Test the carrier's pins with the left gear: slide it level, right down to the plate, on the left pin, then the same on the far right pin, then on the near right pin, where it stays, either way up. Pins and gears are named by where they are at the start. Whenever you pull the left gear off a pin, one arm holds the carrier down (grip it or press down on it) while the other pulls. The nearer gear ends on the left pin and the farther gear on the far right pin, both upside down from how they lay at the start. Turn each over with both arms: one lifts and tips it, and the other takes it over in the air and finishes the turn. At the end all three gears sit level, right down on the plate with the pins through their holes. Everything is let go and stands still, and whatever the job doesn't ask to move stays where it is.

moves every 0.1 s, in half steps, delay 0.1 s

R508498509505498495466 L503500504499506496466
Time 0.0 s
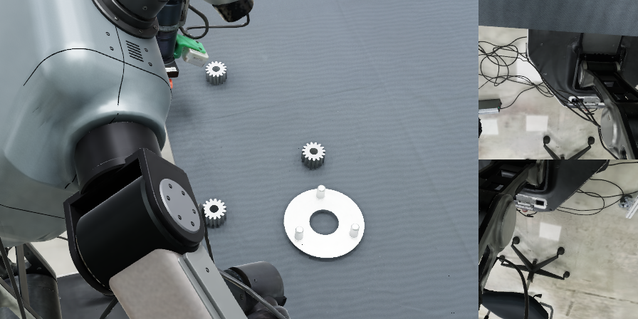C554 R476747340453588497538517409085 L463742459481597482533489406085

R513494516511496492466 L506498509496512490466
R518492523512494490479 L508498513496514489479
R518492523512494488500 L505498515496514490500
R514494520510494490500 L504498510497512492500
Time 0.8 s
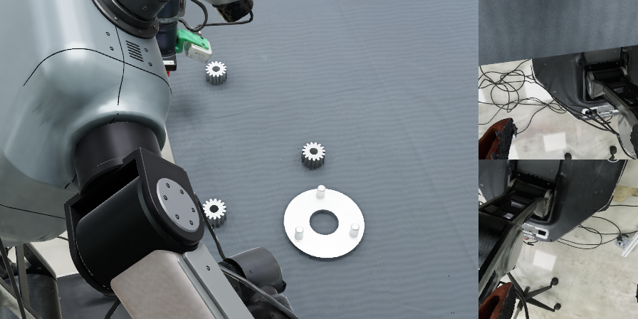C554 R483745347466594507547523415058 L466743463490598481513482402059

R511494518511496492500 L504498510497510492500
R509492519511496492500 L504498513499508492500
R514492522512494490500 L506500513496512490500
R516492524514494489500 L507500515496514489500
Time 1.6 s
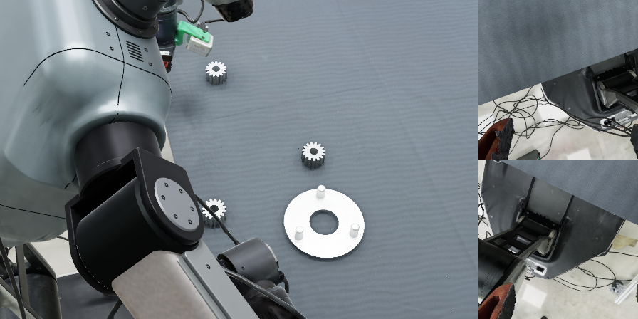C554 R491743356480596521558529423058 L469742467499597476491476403059

R516494524512494488500 L505500517496514490500
R514494524512494488500 L505500519498514490500
R509494517509494492500 L502500514499508494500
R509496515509494492500 L504500513499510492500
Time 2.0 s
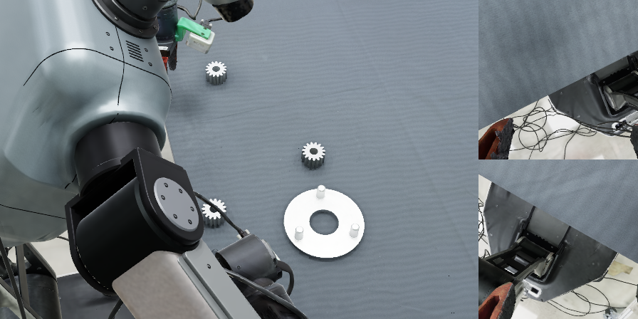C554 R494742359486595526562529427058 L470742469502597474482475405058

R514496520512494488500 L506500513496514489500
R512496524514494486500 L505500517496514489500
R508496521512494490500 L503500520498514490500
R506500521512494490500 L505500517498514490500
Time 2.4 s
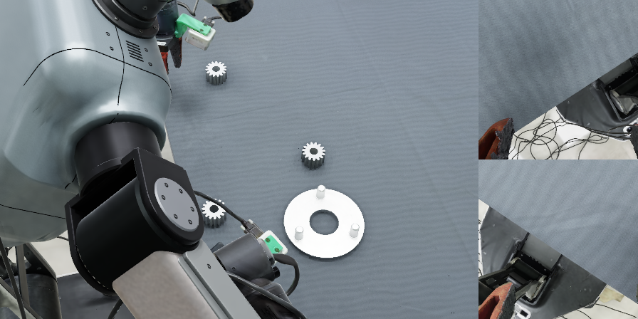C554 R498741364495594534569528433058 L472742471507595471468474409058

R512502520512494488500 L505502515496514490500
R511502518510494488500 L505502515496514490500
R512502520510494488500 L503502516496514490500
R512504522510494488500 L503502516496514489500
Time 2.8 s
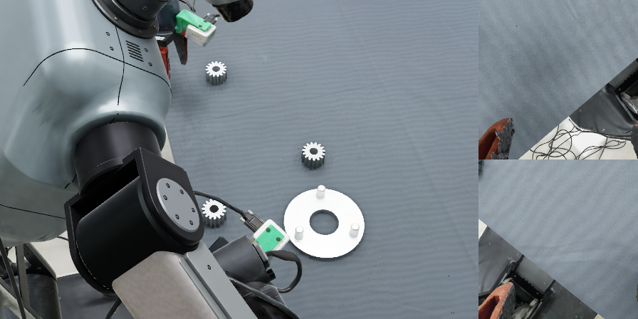C554 R502741368504591542575525439058 L474742473511594467456475414058

R512506520510494486500 L503502518496514489500
R514506520512494486500 L503502518496516490500
R507508519510494488500 L505502515496514490500
R511510516508496487500 L507502515496512490500
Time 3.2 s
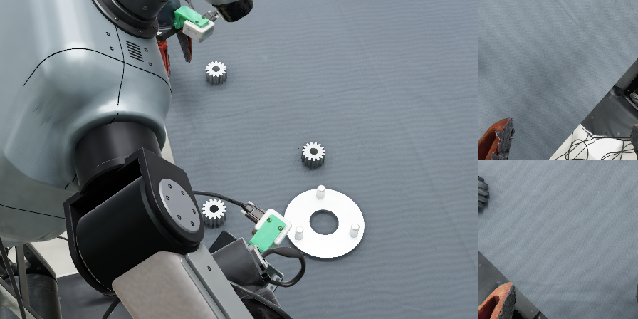C554 R506741373512586549580521444058 L475743476514591462444476421058

R511510518508494487500 L505502515496514489500
R510508521510494486500 L505502515496516489500
R509508517508496488500 L503504516496514490500
R507510517508494488500 L505504515496514490500
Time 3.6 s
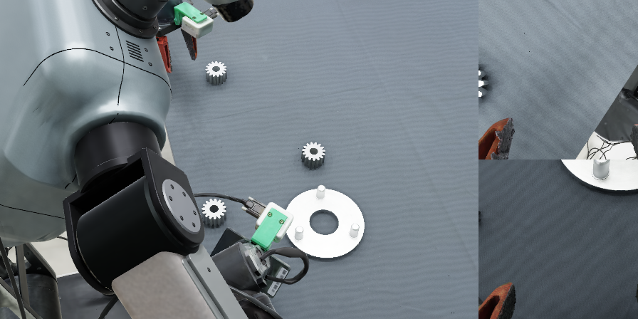C554 R510742377520581555584514448058 L476743478517589457433479429058

R511510518508494485500 L504504513496514490500
R511512518508494485500 L504502513496514489500
R505510517508494488500 L504502513496514490500
R507510515508496488500 L504504513499512492500
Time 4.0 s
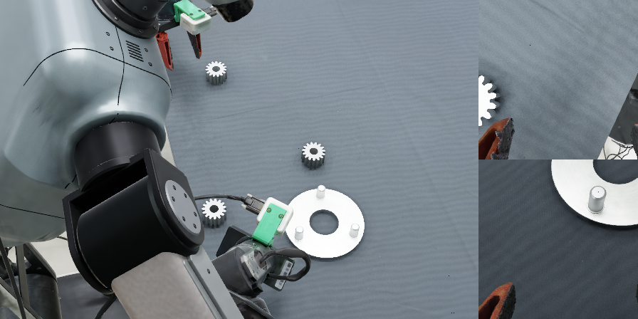C554 R514742382528574562588506453058 L477744481518586453423483439058

R506510513506496489500 L506504511499510492500
R504510511505496491500 L505502507497510492500
R504508511505496493500 L503502506497508492500
R504508510505496493500 L503502506497508492500
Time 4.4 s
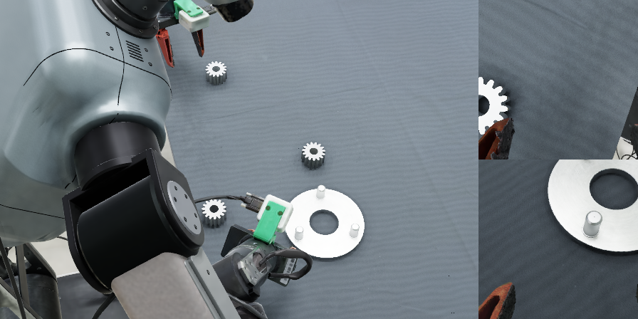C554 R516743384531569565590501456058 L479745482520584450418486444058

R503508508505496493500 L503502506497508494500
R499508506 L503502506499504496500
R498508500 L503502506499508494500
R496504499 L503502508497512492500
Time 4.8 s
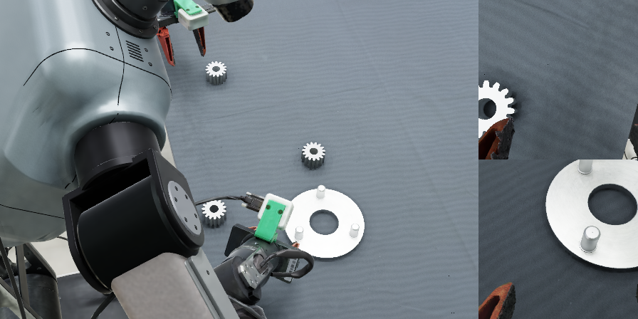C554 R517744385533567567590499457058 L479745483520583448414489450058

R496504499 L506502509497510492500
R496504499 L507502507497508492500
R496502499 L505502505497508492500
R496502499 L505502507497508494500
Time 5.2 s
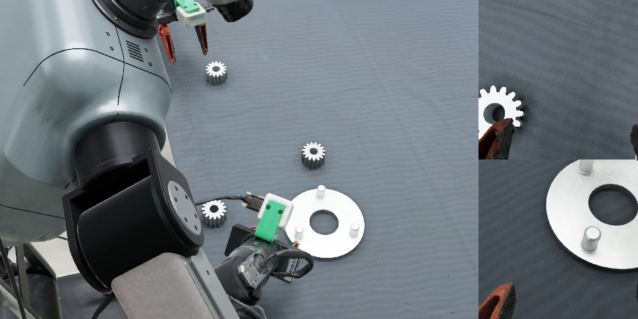C554 R517744385533567567590499457058 L480745484520581444410492456058

L503502504497506496500
L505502503499506496500
L505502503499508494500
L505500505497508492500
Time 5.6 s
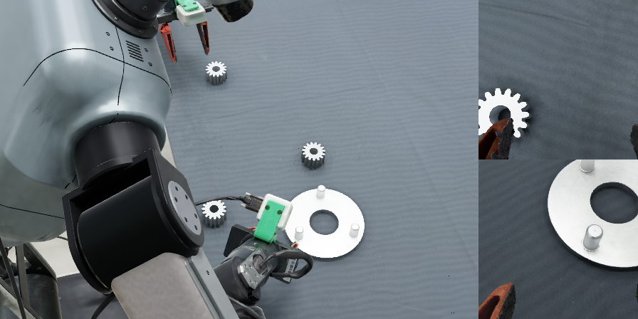C554 R517744385532567567590499457058 L480746485520579442408495461058

L505500507497508494500
L505502507499508494500
L507502507499510492500
L507500505497510492500
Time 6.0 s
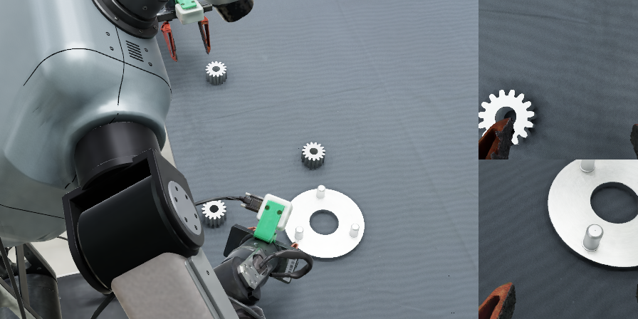C554 R517744385532567567590499457058 L481746486520577440406498467058

L505500505497506496500
L505500503
L504498501
hold
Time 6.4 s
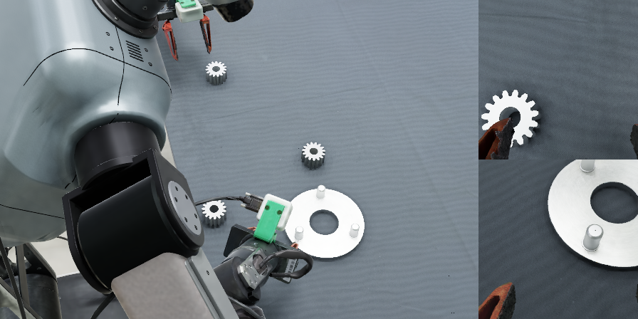C554 R517744385532567567590499457058 L481746487519576438405499469058

hold
hold
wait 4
R507506507500500498474 L506506501
R517510515500500498474 L512510502
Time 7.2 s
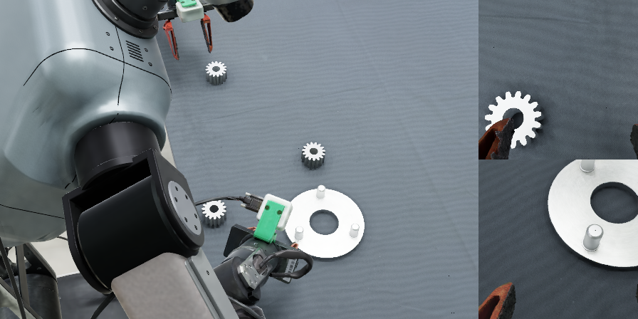C554 R517744385532567567590499457047 L482746487519576438405499469058

R522512521500500500485 L519514503
R524510524 L520514501
R524508524 L518514501
R524508524 L519512503500502500500
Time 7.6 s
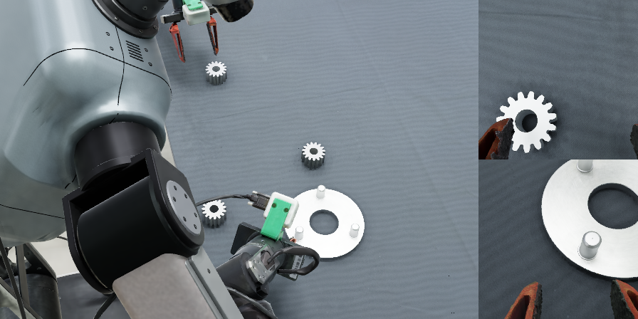C554 R520747389532568566590499457032 L485749488519576438405500470058

R524510524 L519514505
R524512524 L523516502
R522512525 L520518501
R522512525 L521518503
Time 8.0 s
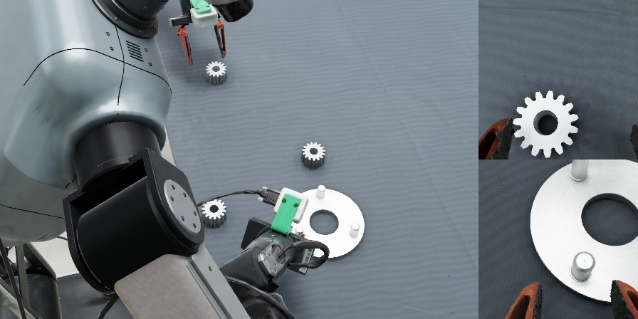C554 R524750392532568566590499457032 L489752488519576438404500470058

R522514523 L521516503
R517508517 L514512502
R510510512 L508516497
R504516511 L503524495
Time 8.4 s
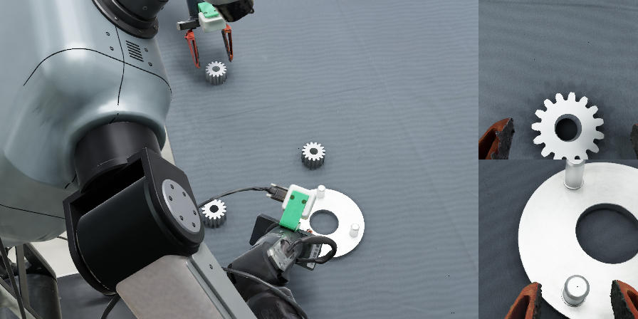C554 R527753395532567567591499457032 L492754489519576438404500470058

R504522510 L501532492
R501522508 L498534490
R499516506 L497526492
R499512504 L497518494
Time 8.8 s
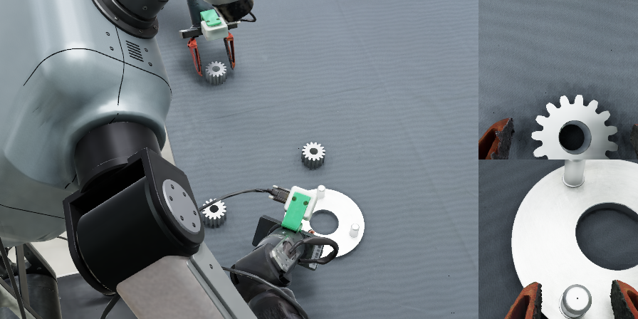C554 R528756396532567566590498457032 L493759487519576438405499470058

R501512506 L497516496
R501508504502500500468 L498512498500502500460
R501504504502500500468 L498508498500502500460
R498502502500502500482 L496504501500500502460
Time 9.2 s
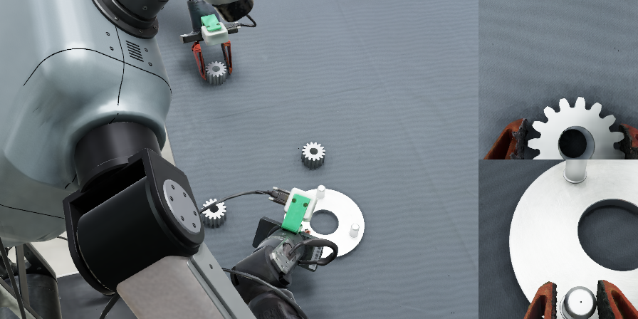C554 R528757397533567567591498458014 L493761487519576438404500471042

R500502500500502502486 L496504501500500502460
R498502502500500502486 L498504500500500500460
R500500500500500500486 L498504500500500500460
R500502500 L500492498
R500504500 L501480494
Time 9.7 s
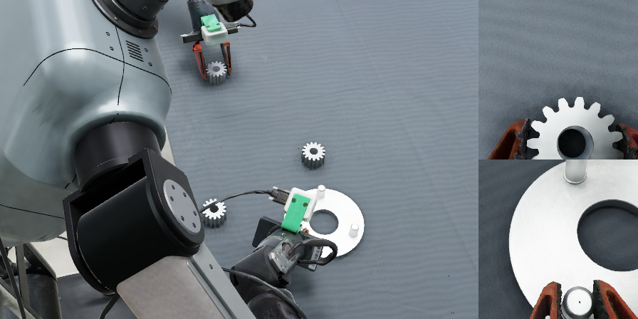C554 R528757397533567567590499457014 L492761487518576438404499471042

R500504498 L505470493
R500504498 L507464493
R499506496 L511462494
R499506496 L509462494
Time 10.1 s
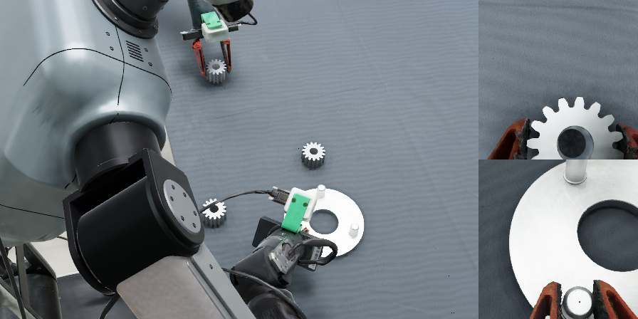C554 R528757397533566567590499457014 L493756485517576438404499471042

R501508494 L509462492
R501508494 L508472497
R501508494 L512482488
R499506494 L517488481
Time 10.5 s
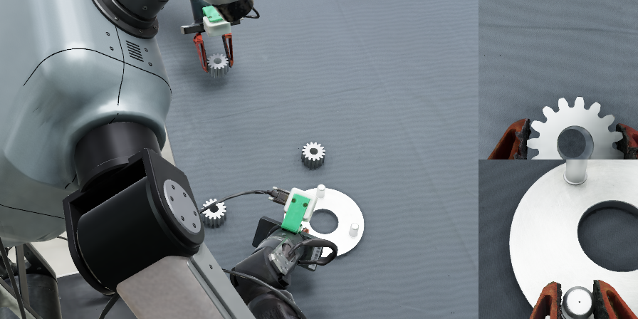C554 R528757397533566568590499457014 L494752484518577438404498471042

R499506496 L520486472
R499506496 L523488468
R499506496 L523488468
R499506496 L521488468
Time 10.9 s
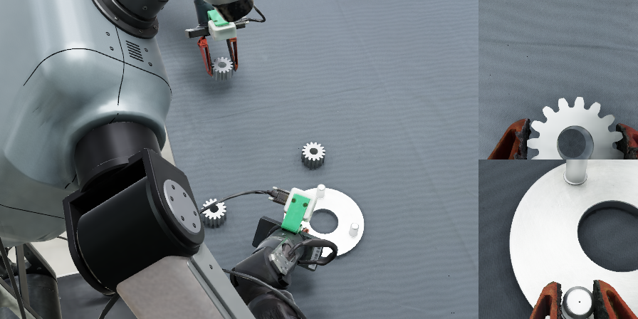C554 R528757397533566568591499458014 L497752480518577439404498470042

R499506496 L521486468
R499506496 L521488468
R499506496 L523488468
R497506496 L521488468
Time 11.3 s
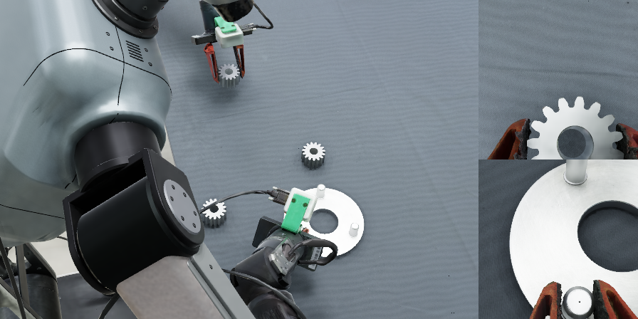C554 R528757397533566568591499458014 L500751475517577439405498470042

R499506496 L523488468
R499506496 L521488468
R499506496 L523488466
R499506496 L521486466
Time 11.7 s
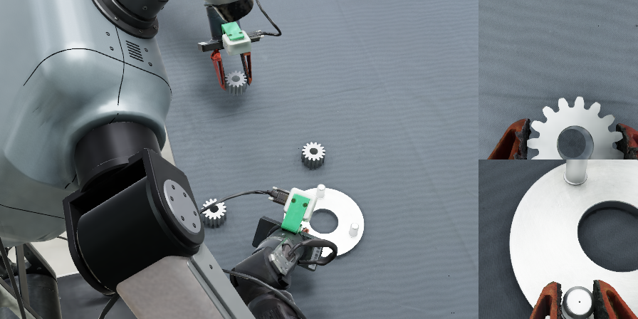C554 R528757397533566568591499458014 L503751469517577439405498470042

R499506496 L523486468499504496490
R497506496 L519488470
R499506496 L519488470
R499506496 L519488468
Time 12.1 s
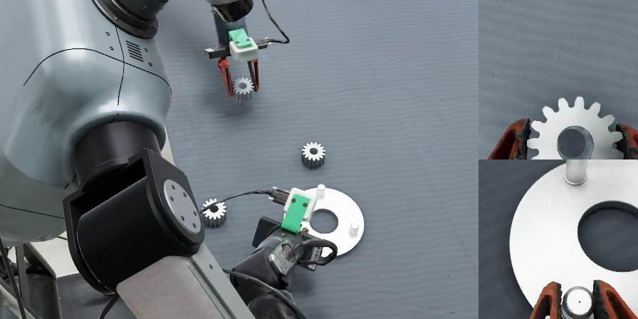C554 R528757397533565568591499458014 L506750465517577439404498471042

R499506496 L523486468
R497506496 L523486466
R499506496 L523486466
R499506496 L521486468
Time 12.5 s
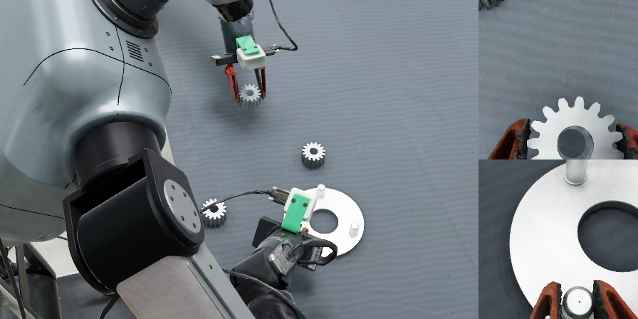C554 R528757397533565568591499458014 L509750460517577439404498471042

R499506496 L521486468
R499506496 L519488470
R499506496 L519488468
R499506496 L519486468
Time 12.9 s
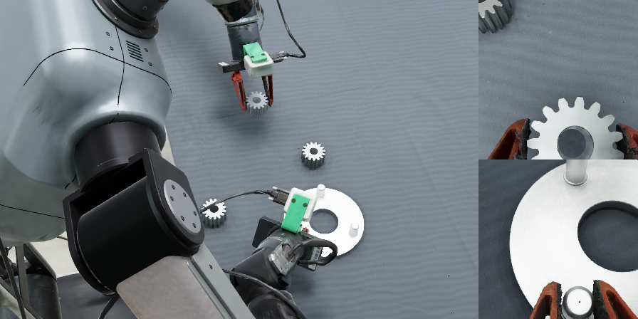C554 R528757397533565568591499458014 L513749455517578439404498471042

R499506496 L521486468
R499506496 L523486468497504496490
R499506496 L523488468
R499506496 L523488470
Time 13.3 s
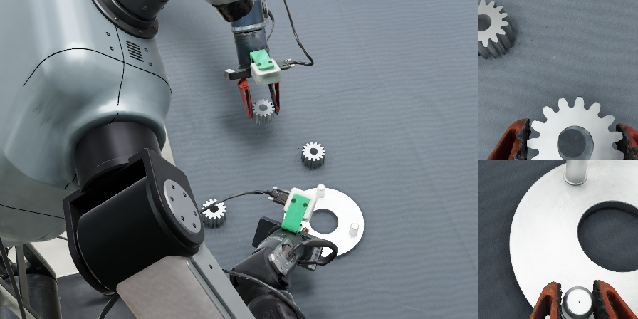C554 R528757397533565568591499458014 L516749450516577439404498472042

R499506496 L523488470
R499506496 L520488474
R499506496 L520488474
R497506496 L522490474
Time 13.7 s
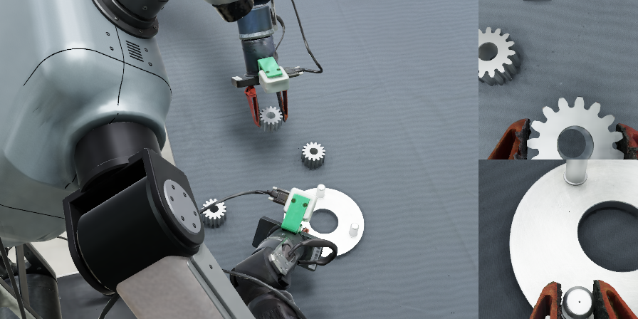C554 R528757397533565568591499458014 L518748446516577439404498472042

R499506496 L523488470
R499506496 L523488468
R499506496 L523488468
R499506496 L523488470
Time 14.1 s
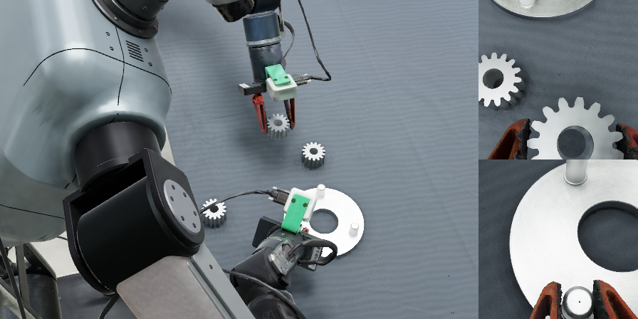C554 R528757397533565568591499458014 L522748441516577439404498472042

R497506496 L523486470
R499506496 L520488474
R499506496 L520488472497504496490
R499506496 L522488472
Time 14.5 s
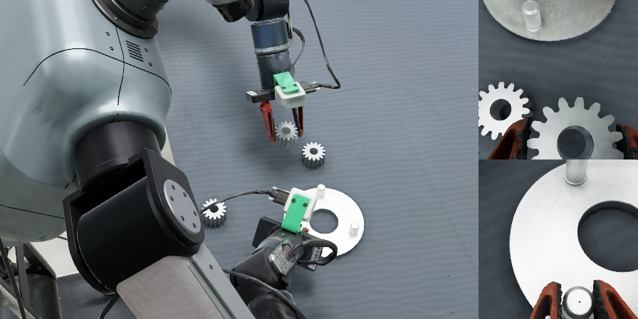C554 R528757397533565568591499458014 L525747436516577438404499473042

R499506496 L523486470
R499506496 L521486470
R499506496 L521488470
R499506496 L521488470
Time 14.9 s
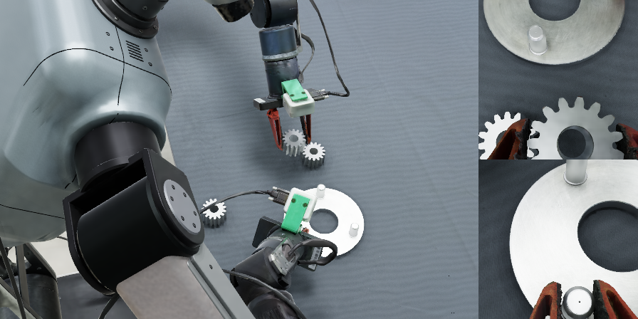C554 R528757397533565568591499458014 L529747431516577438404498473042

R499506496 L523488470
R499506496 L520488472
R497506496 L520486472
R497506496 L518488475
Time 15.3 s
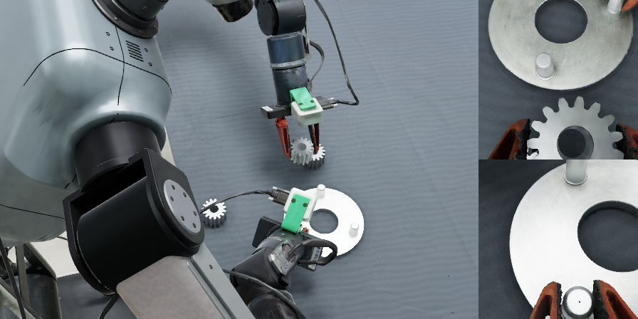C554 R528757397533565568591499458014 L531746427516577438404498473042

R499506496 L520488474
R499506496 L518488477
R499506496 L517488479
R499506496 L515488481
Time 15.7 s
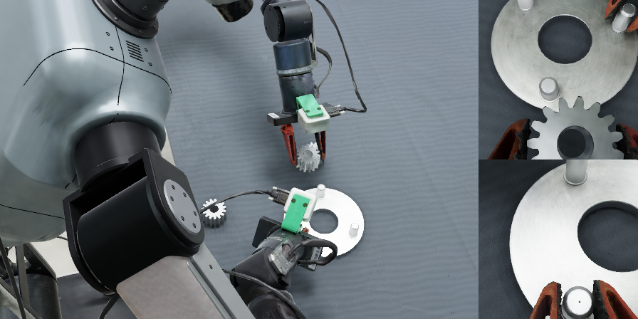C554 R528757397533565568591499458014 L534746423516577438404498473042

R499506496 L513490484
R497506496 L513488484
R499506496 L514490486
R499506496 L514490487
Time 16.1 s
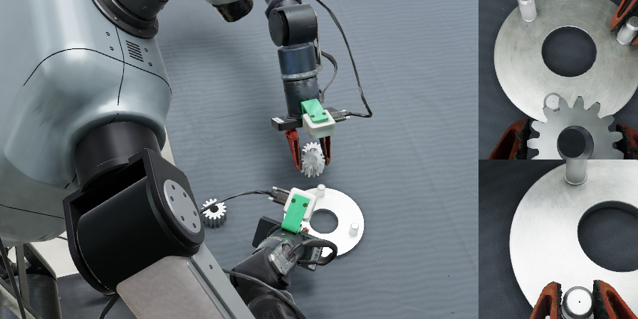C554 R528757397533565568591499458014 L535746420516577438404498473042

R499506496 L512490488
R499506496 L510488488
R497506496 L510488488
R499506496 L510488490500502498490
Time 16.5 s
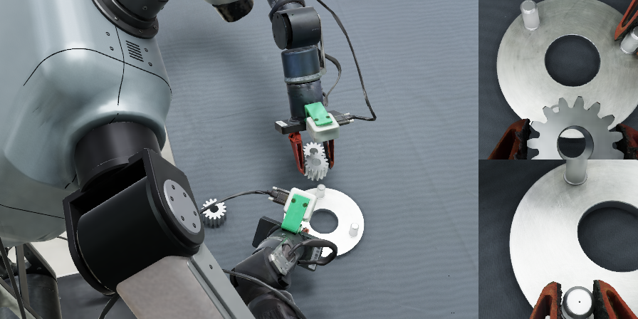C554 R528757397533565568591499458014 L536746419516577438404498473042

R499506496 L509490490
R499506496 L509490490
R499506496 L507494493
R499506496 L505496493
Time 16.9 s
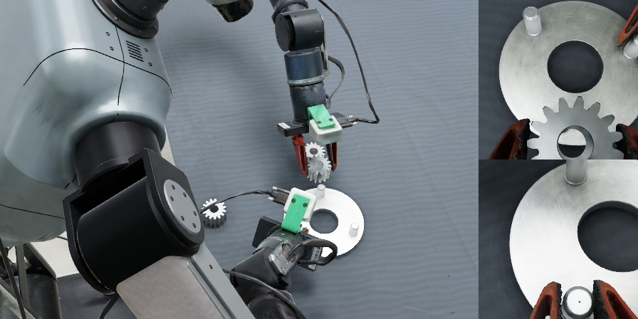C554 R528757397533565568591499458014 L537746417516577438404499474042

R499506496 L503498493
R497506496 L501500494
R497506496 L501502492
R499506496 L501502492
